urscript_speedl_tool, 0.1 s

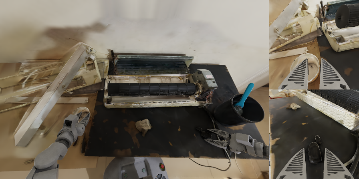R 522 776 93, -60 71 37, 53 0 85, 63. L -298 721 211, 1 66 75, 99 12 -12, 41. Base. Camera 798, 3 87 49, 100 -4 0

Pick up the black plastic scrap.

speedl(in_tool([0.000, 0.000, 0.000, 0.00, 0.00, 0.00]), a=5) # right
rq_move(124) # right
speedl(in_tool([0.000, 0.000, 0.000, 0.00, 0.00, 0.00]), a=5) # left
rq_move(165) # left
set_base([0.000, 0.000, 0.00])
